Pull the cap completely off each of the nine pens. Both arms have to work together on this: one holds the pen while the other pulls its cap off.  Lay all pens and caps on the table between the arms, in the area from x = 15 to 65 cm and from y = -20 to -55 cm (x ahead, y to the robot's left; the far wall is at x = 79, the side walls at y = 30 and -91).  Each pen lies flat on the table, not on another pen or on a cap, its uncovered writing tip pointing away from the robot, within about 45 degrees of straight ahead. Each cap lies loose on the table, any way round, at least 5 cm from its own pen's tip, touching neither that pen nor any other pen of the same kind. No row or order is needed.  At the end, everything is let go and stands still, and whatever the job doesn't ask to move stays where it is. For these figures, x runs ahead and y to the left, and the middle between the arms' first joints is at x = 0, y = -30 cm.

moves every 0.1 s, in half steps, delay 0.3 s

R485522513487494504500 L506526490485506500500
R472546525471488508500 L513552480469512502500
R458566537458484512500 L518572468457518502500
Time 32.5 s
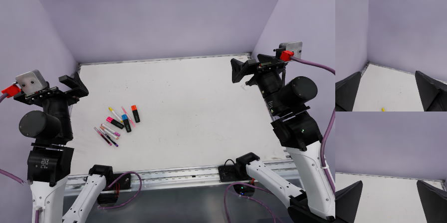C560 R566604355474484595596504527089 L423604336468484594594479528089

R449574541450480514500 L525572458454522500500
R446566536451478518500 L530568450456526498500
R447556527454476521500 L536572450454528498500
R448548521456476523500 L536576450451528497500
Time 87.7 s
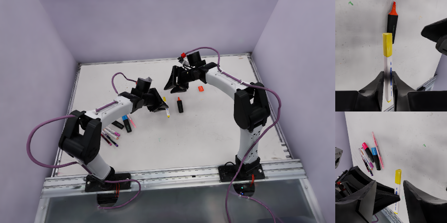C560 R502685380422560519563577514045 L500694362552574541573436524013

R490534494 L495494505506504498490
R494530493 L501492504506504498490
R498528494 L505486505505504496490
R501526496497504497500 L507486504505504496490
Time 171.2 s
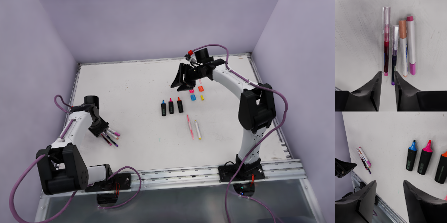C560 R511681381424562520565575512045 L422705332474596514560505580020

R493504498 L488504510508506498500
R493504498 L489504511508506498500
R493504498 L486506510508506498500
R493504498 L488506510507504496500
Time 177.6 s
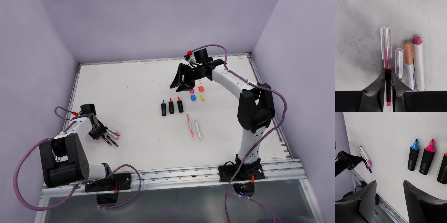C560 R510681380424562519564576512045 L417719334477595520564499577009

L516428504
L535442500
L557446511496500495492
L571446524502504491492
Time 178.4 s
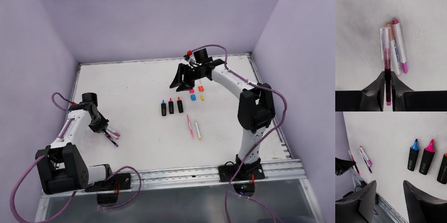C560 R510681380424562519564576512045 L424702336480596520567498574009

L593474536508516471492
L596472538510518470492
L599472541512518470492
L598470547517518470492
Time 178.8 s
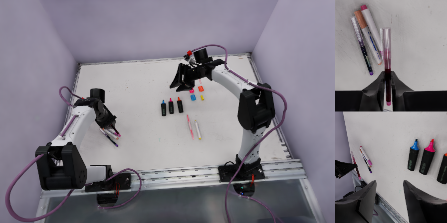C560 R510681380424562519564576512045 L436699340492597523573490568009

L600468553519516470492
L601466557520516469492
L604464560523516471492
L605462562525516470492
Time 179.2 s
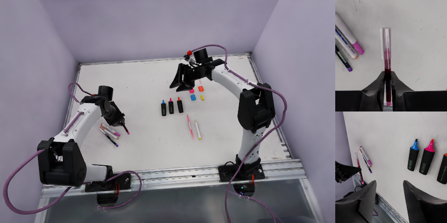C560 R510681380424562519564576512045 L448698343506596526578479559009

L579464551520510476492
L579464553522508475492
L584462555524510475492
L576464547521508478492
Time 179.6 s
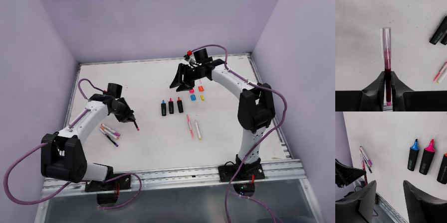C560 R510681380424562519564576512045 L461697348519593531580467550009

L584462549522510475492
L588460554523510473492
L576460547521510478492
L585460551522512475492
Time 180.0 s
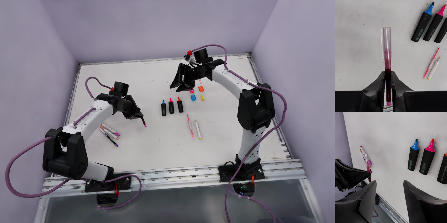C560 R510681380424562519564576512045 L470696352528589535579458544009

L591456551525512472492
L579458546522510475492
R487514497 L590456547524510475492
R474526495 L591454549525510472492
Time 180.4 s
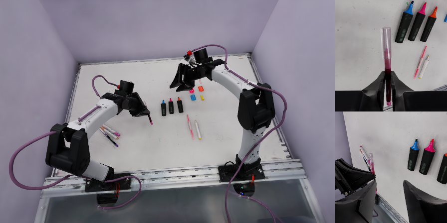C560 R510681380424562519564576512045 L479695356536585539578450537009

R474528495 L583454545524508475492
R473538491 L580456542519506478492
R478542489 L574456542516502483492
R483546490 L573458540513500486492
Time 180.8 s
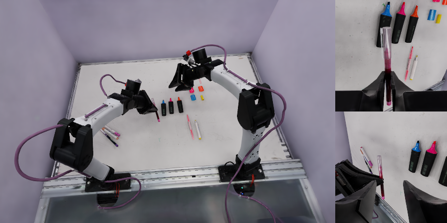C560 R507682381423561520564576513045 L488695360545579542576442529009

R484546488495502497500 L564462534511500489492
R487544489495502497500 L540472524508500492492
R489540489495502497500 L520478519508500492492
R491538490495502497500 L510482514507500494492
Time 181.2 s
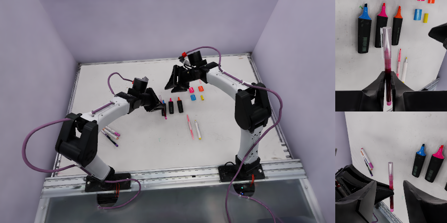C560 R503684380423560520563576514045 L497693363550575543574437525009

R492538488495502495500 L507486510504502493492
R492538488495502495500 L504492507502504493492
R492540488495502495500 L503496503502506493492
R494538487495502495500 L502498501503506495492
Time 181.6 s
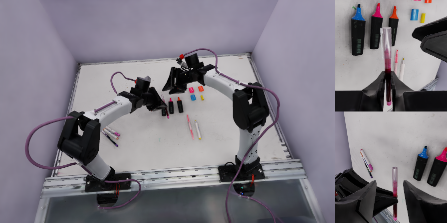C560 R500686380423560520563576514045 L499693363550575543573437524009

R501534489495502495500 L502498501503506497492
R503530489495502497500 L504500501503504497492
R506528490 L506498500
R507528490495500497500 L506498500
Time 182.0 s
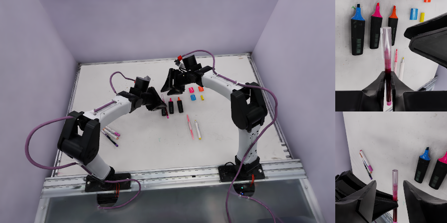C560 R498688380423560521563576514045 L498693363552574543573436524009

R507526490495500495500 L507496502
R507524490495500495500 L507494502503504495492
R507524490495500495500 L507494504503504495492
R507524490495500495500 L507494502503504495492
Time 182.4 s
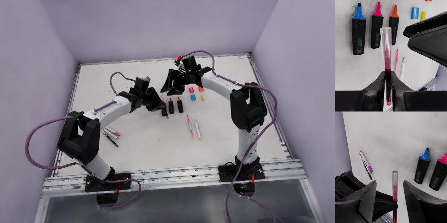C560 R498689380423560521563576514045 L498694363552575542573436523009

R507524490495500495500 L505494505
R507524490495500495500 L505494505
R507522490 L505496505
R506520490 L507496504
R504512493 L507496504
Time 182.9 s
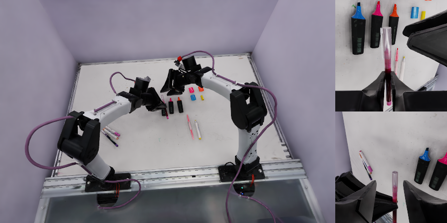C560 R498689380423560521563576514045 L498694363552574542573436523009

R503508495 L507496504
R503506495 L507494504
R503506495 L507494504
R503506495 L505496503
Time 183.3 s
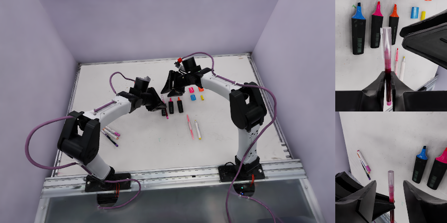C560 R498691379424561520564576512045 L498694363552574542573436523009

R503506495 L505496503
R503506495 L505496503
R503506495 L505496503
R503504495 L505496503
R501502498 L503498503
L502498501
hold
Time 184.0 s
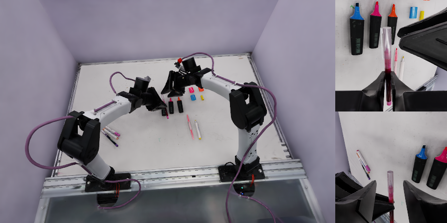C560 R499691379424562520564576512045 L499693363553574542573435522009

hold
R495506491
R489512482 L500498500
R481520483
R472516489
R476502503505502505460
R484496511508502506460
R493494512505504505467
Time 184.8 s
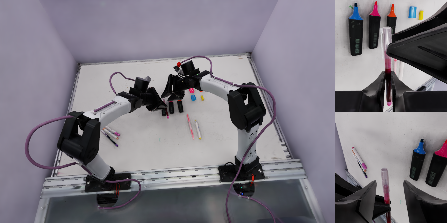C560 R498695375425564517566574510045 L499693363554573542572435522009

R497494513505502503490
R497494513505502503491
R497494513505502503491
R498486532514506504491 L507504481492504500492
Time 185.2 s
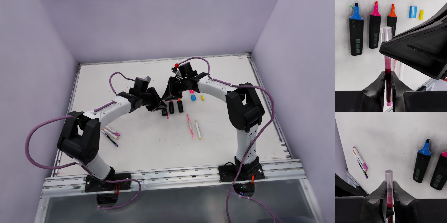C560 R495696374425563517565575511010 L498693363554573542572435522009

R500478552520512505491 L510512462485508500492
R502468574529516506491 L514520440477514500492
R504456595538520508491 L517526418468518498492
R507444612544526510491 L519532397458522499492
R508432631553530512491 L523538373449528498492
R507432629553528512491 L524536377451528497492
R510418624552526515491 L517536377452526499492
R507416606546522514491 L510520402461518501492
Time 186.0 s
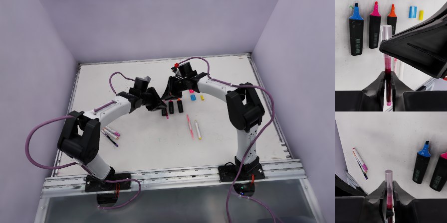C560 R496696377425563521566574512010 L499694361555574539572435522009

R497424609537518513491 L509514414469514500492
R487432616529512513491 L511510420478510502492
R512452588519506501491 L524506437490504515492
R548474553511504489491 L538496456500500529492
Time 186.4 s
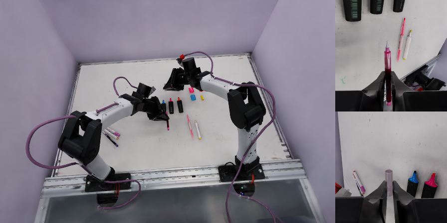C560 R498692391428556541566573517010 L501697347559579518574438526009

R582490510504502476491 L549492482507496540492
R591490491502500470491 L552488508513492546492
R592484478503498468491 L545502529515488552492
R593476470503496468491 L534524526512484557492
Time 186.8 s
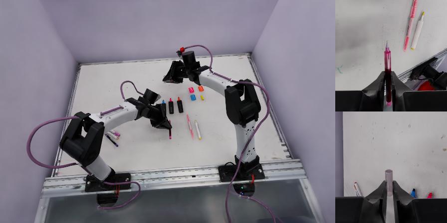C560 R499691401430555545568571519010 L506700337554583510580445524009

R594480465503496468491 L524540518511484561492
R598488464503496466491 L517540516511484561492
R599500462500496465491 L511544518513486561492
R597502462499494465491 L503546518515486560492
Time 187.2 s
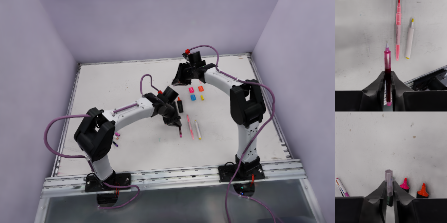C560 R511694398439566543578561517010 L517700340538591517589459519009

R597502462499494465491 L491552513515488560492
R598504464499494465491 L484556509517488560492
R597506462499494465491 L478546504513490546492
R596508463499494465491 L476534503511490532492
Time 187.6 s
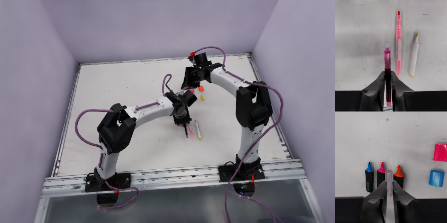C560 R524697392450577539586548517010 L524708343515596523596481518009

R594510463497494466491 L474518503508490521492
R592514464497494466491 L481510505508492514492
R590518466497494468491 L484512502505492511492
R588524467498494469491 L484516500505494511492
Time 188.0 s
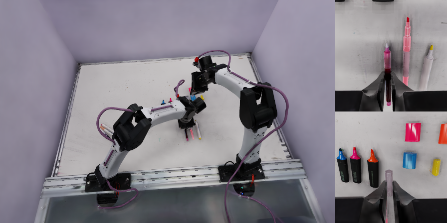C560 R536702386462586533592534518010 L524717343498596527598497519009

R565508480500496479491 L485516500503494512492
R553510487504498486491 L483518499503494512492
R542510494509498493491 L482518497503494512492
R540516495510498497491 L482516497503494512492
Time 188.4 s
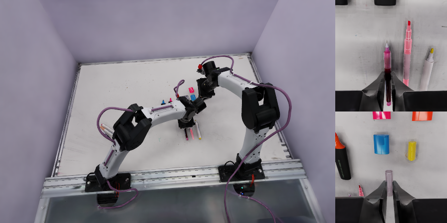C560 R548709380474593527596521519010 L524717344497596528598497520009

R529502506512500499491 L481514497503494512492
R518494520515500502491 L481514497503494512492
R509490526518500503491 L480514495501494512492
R509494524515500502491 L480514495502494514492
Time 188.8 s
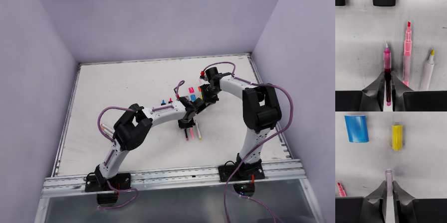C560 R554715375479595523597517519010 L524718344497596528598497520009

R507496519513500503491 L480514495502494514492
R505496519513500503491 L480514495502494514492
R507500517511500501491 L480516495502494514492
R509502516509500502491 L480516495502494514492
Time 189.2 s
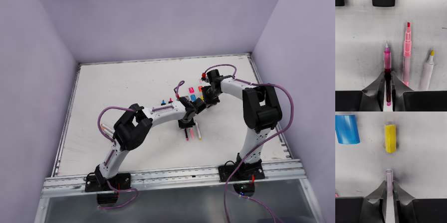C560 R555718375478594525597517520010 L524719344498596529598496520009

R509504516509500502491 L480516495502494514492
R508504514509500502491 L480516495502494514492
R508504514508500500491 L480516495502494514492
R510504514506500500491 L480516495501496512492
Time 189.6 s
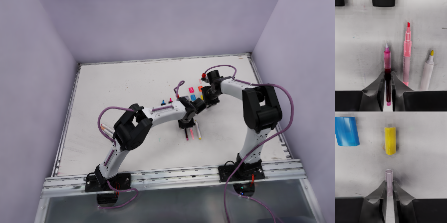C560 R555719376478594526596517520010 L524719344498596529598496520009

R508504514506500500491 L480516495499496513492
R510504512506500500491 L482514495499496511492
R510504512506500500491 L482514495499496511492
R510504512506500500491 L484514494499498511492
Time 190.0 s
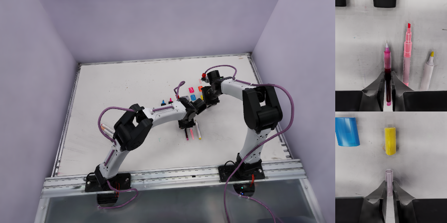C560 R555719376478594527596517520010 L524719345497595530598497521009

R510504512506500500491 L484514494498498509492
R507500509506500500491 L486504496498498509492
R504496507506500500491 L491494496498498509492
R504492507506500500521 L491490496498498509519
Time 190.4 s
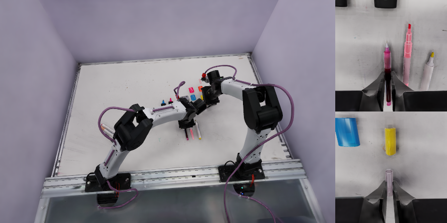C560 R555719376478594527596517520010 L524719345496595530598497522009

R506490507506500500521 L491486496498498509519
R508470508506502498519 L491466496500498508517
R512452505 L493448498500498506500
R514424504 L498420501
R512396507 L500400500
